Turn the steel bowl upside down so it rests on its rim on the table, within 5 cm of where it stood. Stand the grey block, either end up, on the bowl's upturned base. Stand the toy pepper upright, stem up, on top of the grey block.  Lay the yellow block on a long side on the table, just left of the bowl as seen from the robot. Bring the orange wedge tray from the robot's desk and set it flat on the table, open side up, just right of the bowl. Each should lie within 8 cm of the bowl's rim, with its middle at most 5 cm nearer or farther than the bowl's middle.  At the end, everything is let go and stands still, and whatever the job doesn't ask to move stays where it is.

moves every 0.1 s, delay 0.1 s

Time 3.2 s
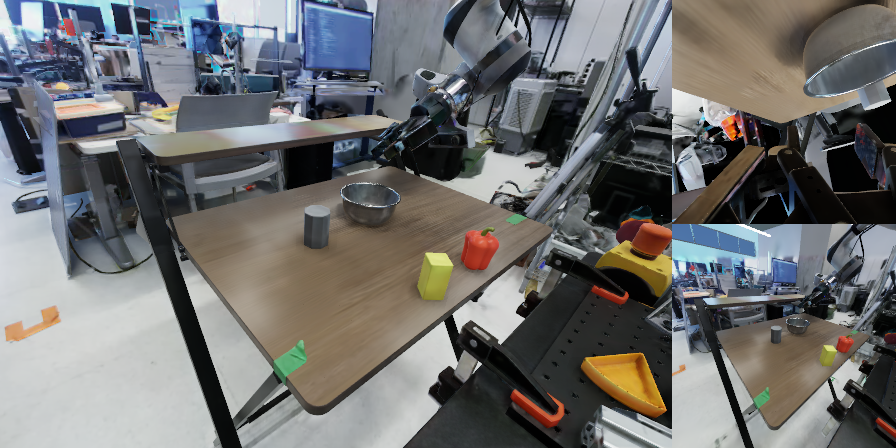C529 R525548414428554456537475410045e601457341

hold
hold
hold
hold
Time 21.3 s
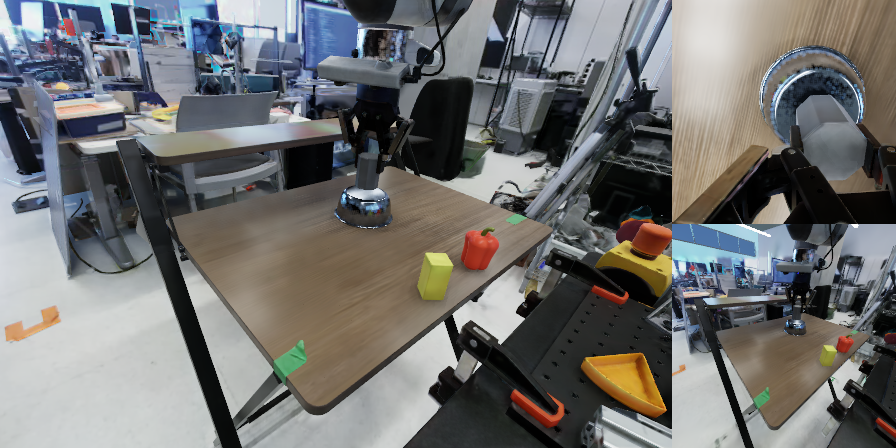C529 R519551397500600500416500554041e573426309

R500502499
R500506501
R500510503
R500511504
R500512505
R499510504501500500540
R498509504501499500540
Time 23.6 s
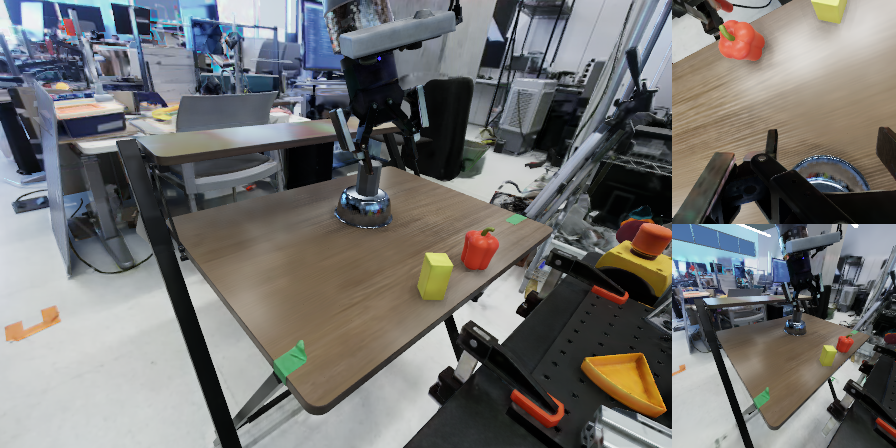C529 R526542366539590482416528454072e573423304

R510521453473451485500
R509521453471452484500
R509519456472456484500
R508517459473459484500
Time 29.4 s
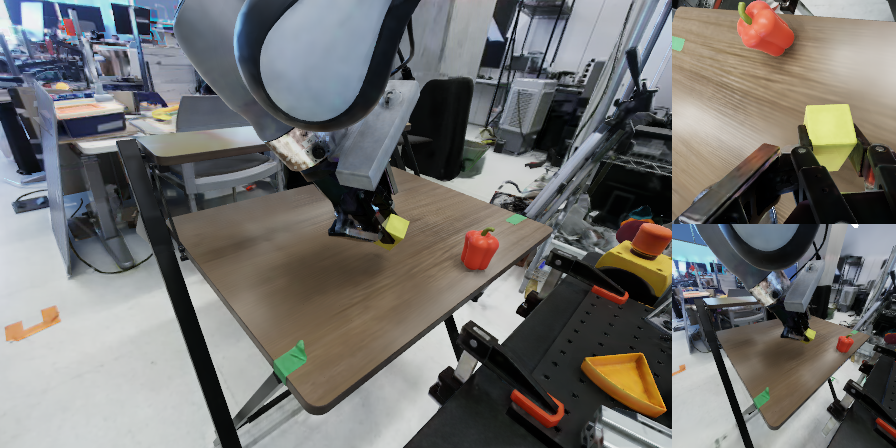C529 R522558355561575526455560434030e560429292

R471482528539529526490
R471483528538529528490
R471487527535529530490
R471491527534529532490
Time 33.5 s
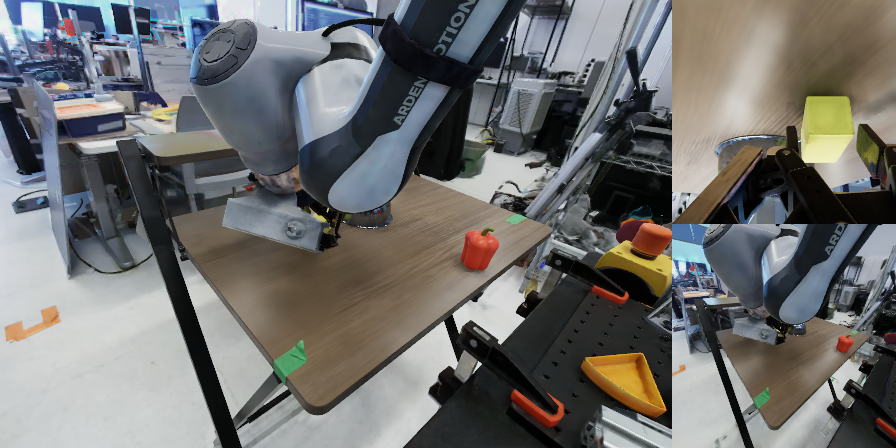C529 R497569379525576560407501537054e550442284

R496492497
R503480487495497498500
R510468477491493495500
R529464460483484488500
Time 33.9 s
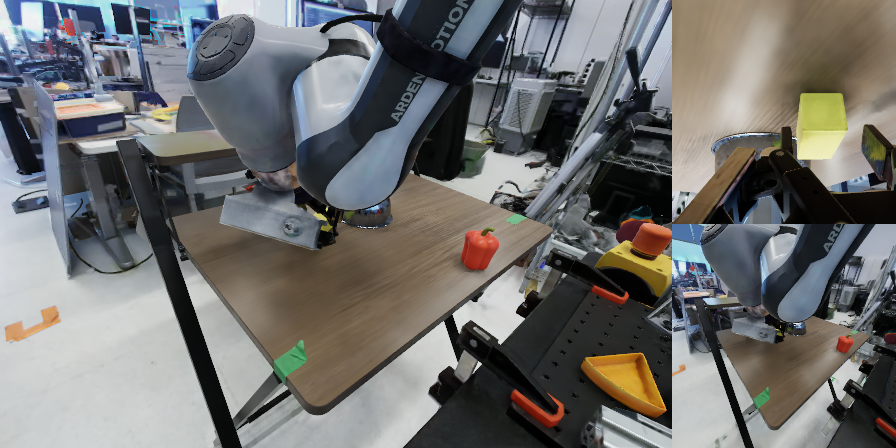C529 R496567378524576560406502535054e552439284

R547463445475476482500
R564467434468468479493
R574471429464463478493
R579474427464459480490
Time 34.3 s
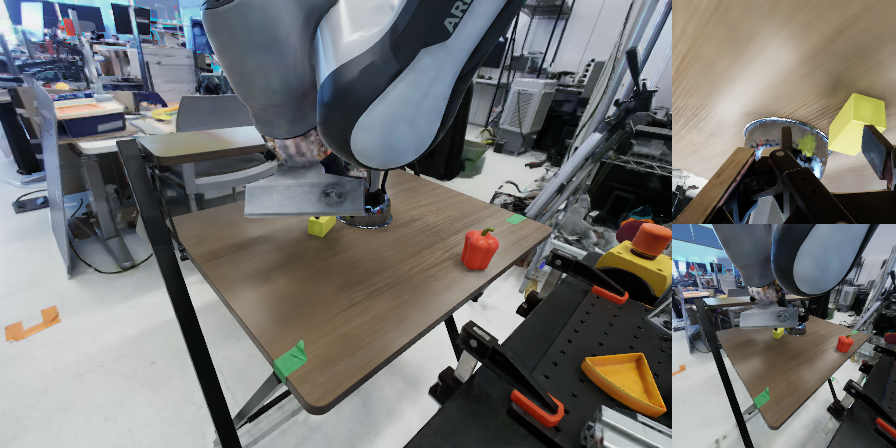C529 R508560365527584547404527508049e561425285

R580476426464457482495
R580480424465454485494
R578483423466453488500
R577486424467451491495
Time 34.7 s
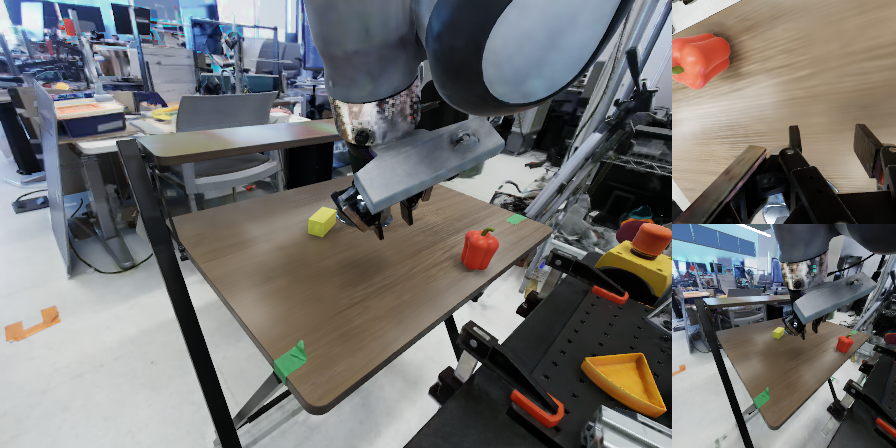C529 R530556347529591530419540457041e578410286

R575488425468450494500
R574490426470449496500
R573492428471448498500
R569494432474450499500
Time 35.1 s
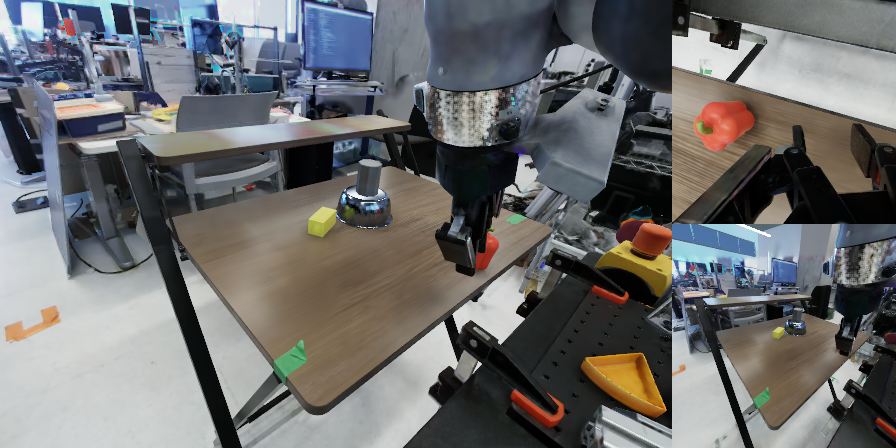C529 R551556328529595514456526414038e593401283

R565495436477452500500
R553496446482459502500
R544496455485466503500
R530495467489475504500
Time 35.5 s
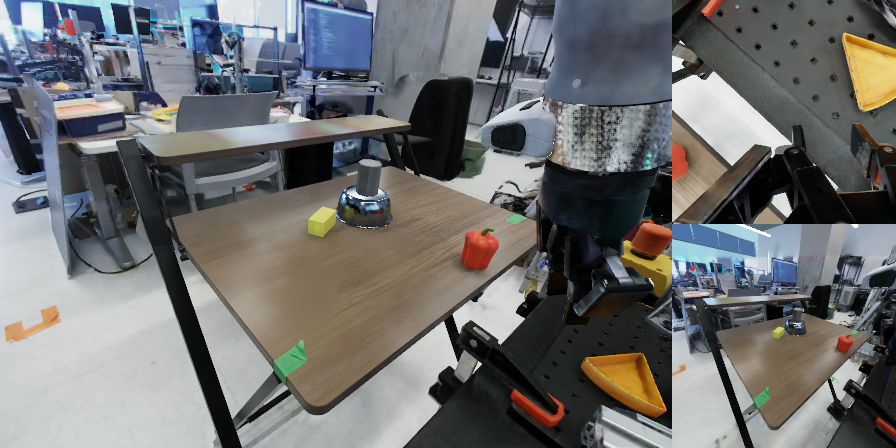C529 R569557311529596506497507400038e603396279

R520495477492482505500
R509494487495489505500
R503494493497494505500
R500494497498497505500
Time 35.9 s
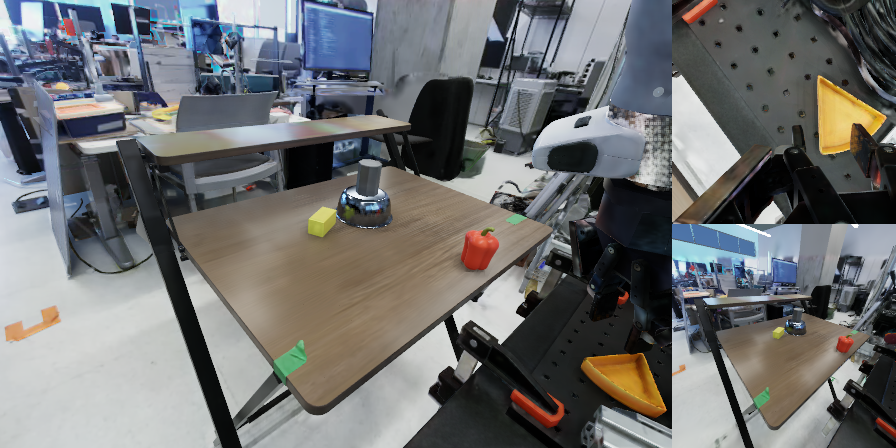C529 R574557306528596504512500401038e608394276

R498495498499499505500
R498495498499499505500
R499495498499499504500
R500496498
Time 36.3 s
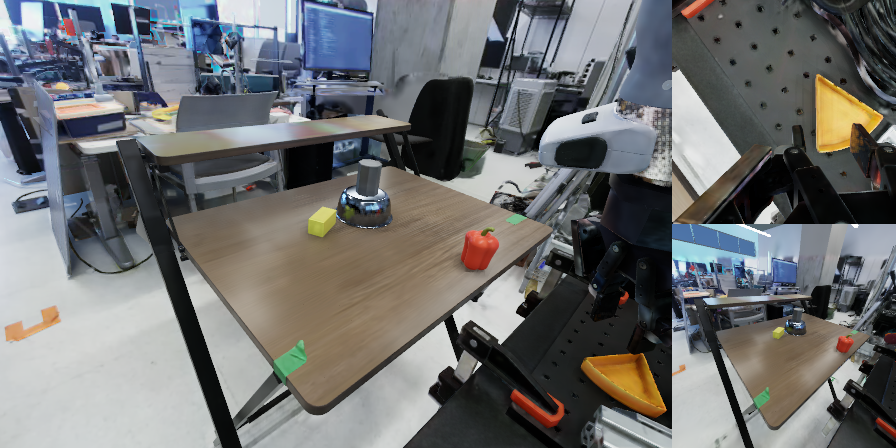C529 R574557306525597503513500401038e610394275

R500497499
hold
hold
hold
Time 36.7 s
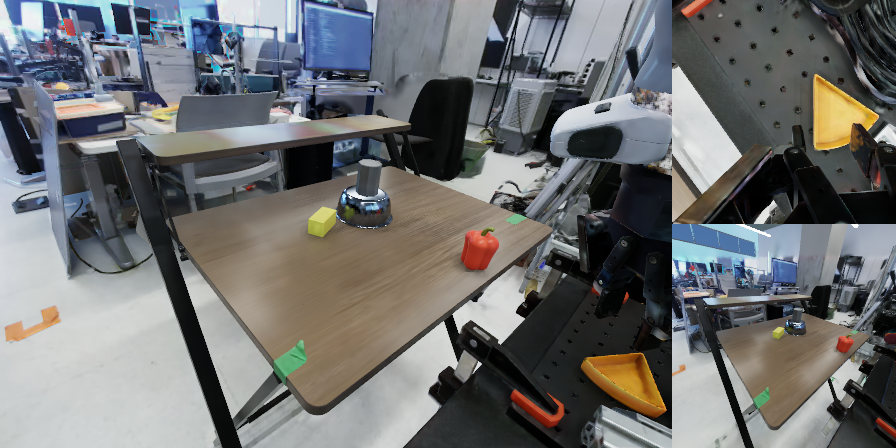C529 R574556306523597503513500401038e612394274

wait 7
R501506501
R502511502
R504522503500501499492
R505532505501501499492
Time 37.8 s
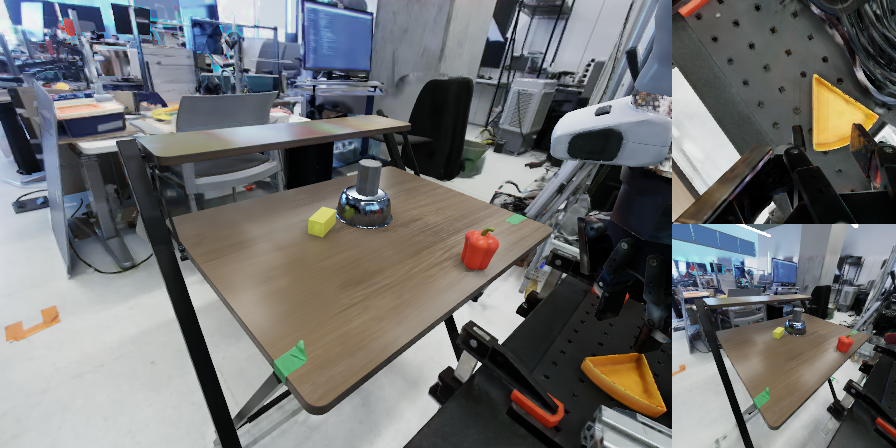C529 R575557306523597502513499401037e609394276

R505535505501501499492
R504534504
R502527504
R500519505
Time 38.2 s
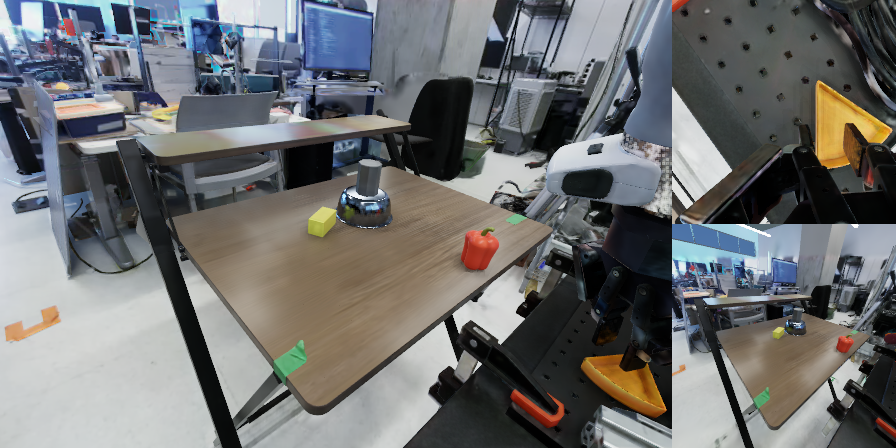C529 R576565305523597502513499401029e602397283

R499511505
R499506505
R499503505502501500472
R499502504502501500472
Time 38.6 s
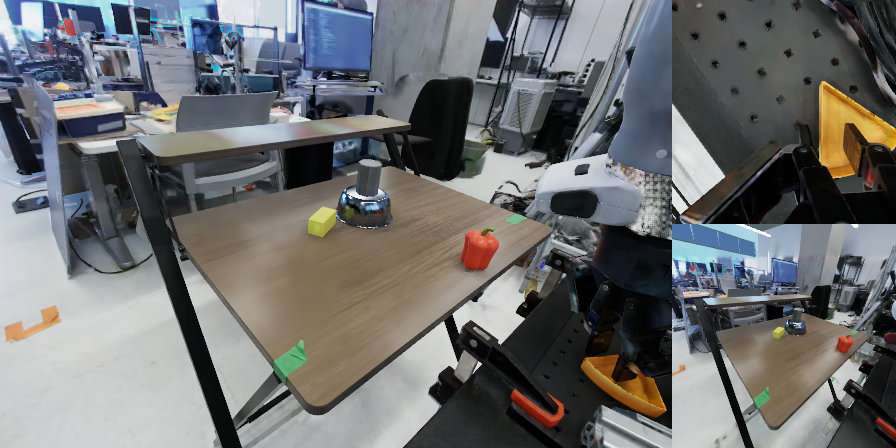C529 R576568306524597501513498401026e598399286

R500502504502501500475
R500502503502500499485
R499502501501500499494
hold
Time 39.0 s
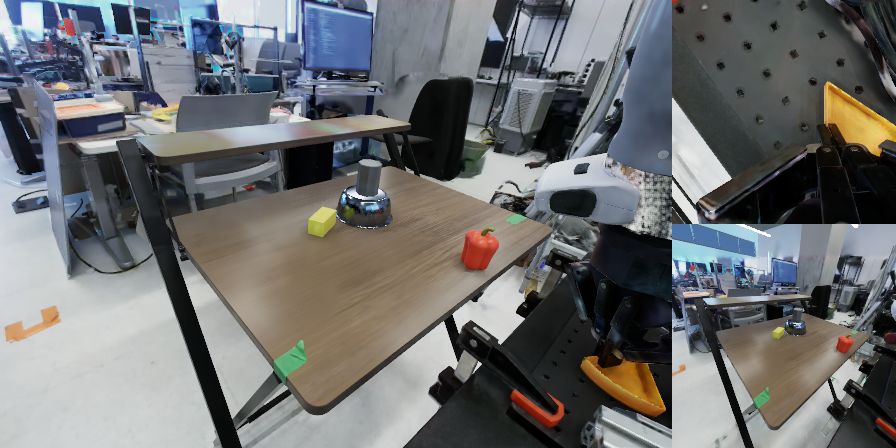C529 R576568307524597503512500401002e598399286

R499496502
R498490504500501499500
R495474515501505499498
R493459526502508498498
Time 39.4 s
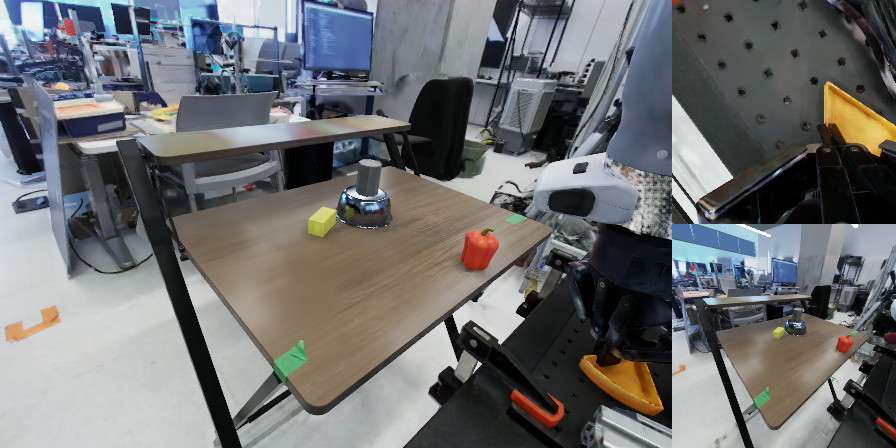C529 R576567308524597502510500400002e599399285

R488446544504512498498
R487438557505515498498
R486441566504518498498
R485448571503520498498
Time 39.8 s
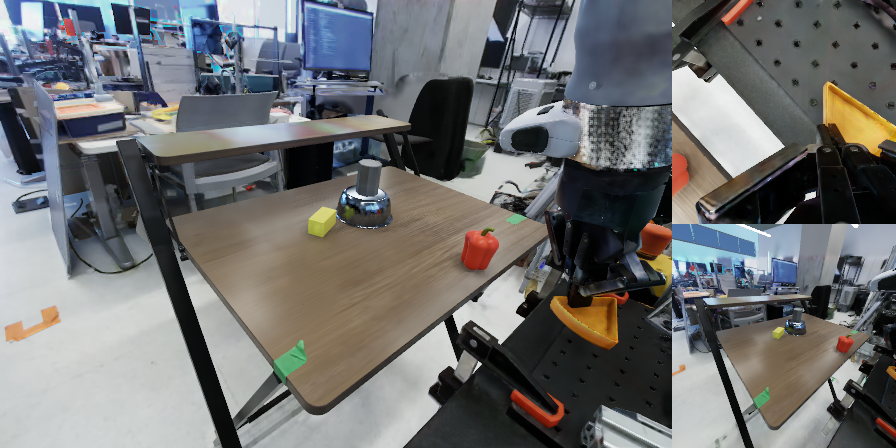C529 R570554324527596505494507400002e605396281

R484461574501522498498
R482473577500522498498
R480489579498523499498
R477502581497523499498
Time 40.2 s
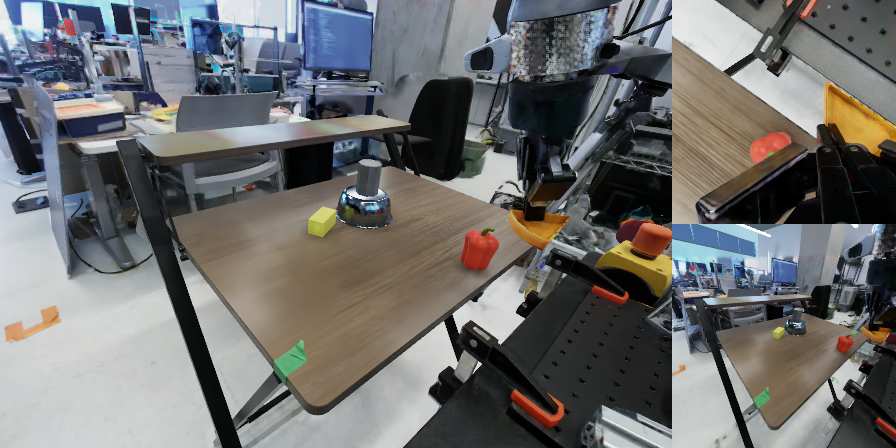C529 R565542348527596504471512405002e605397285

R475514583496524499498
R473520584495524499498
R470524585494524501498
R468526585494523502498
